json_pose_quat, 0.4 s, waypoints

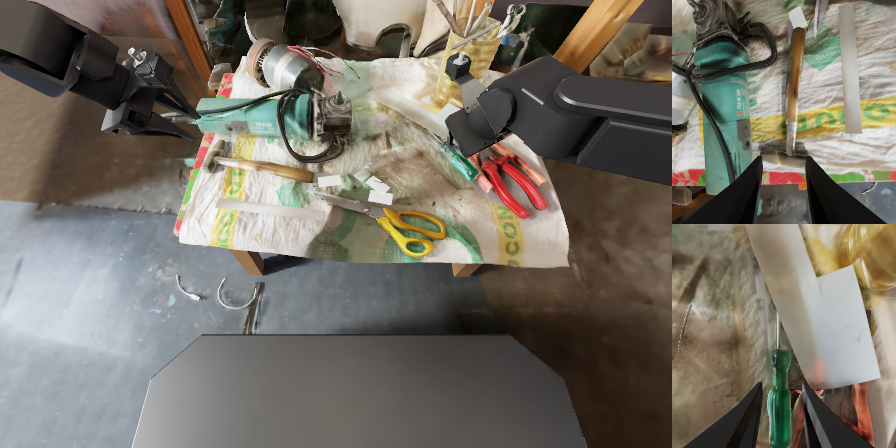R 605 -186 50, 45 5 -89, 43 -89 17, 31. L 571 250 118, 20 -55 -81, -93 15 -33, 33. Base. Camera 219 26 431, 50 1 -87, 0 -100 -1
{"right": {"position": [0.605, -0.186, 0.050], "rotation": [0.033, 0.944, 0.237, 0.229], "gripper": 0.031}, "left": {"position": [0.571, 0.250, 0.118], "rotation": [0.096, 0.580, -0.753, 0.294], "gripper": 0.033}, "base": [0.000, 0.000, 0.000]}

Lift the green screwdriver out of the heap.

{"right": {"position": [0.607, -0.187, 0.033], "rotation": [0.033, 0.944, 0.232, 0.232], "gripper": 0.030}, "left": {"rotation": [0.096, 0.581, -0.753, 0.294], "gripper": 0.034}, "base": [0.000, 0.000, -0.001]}
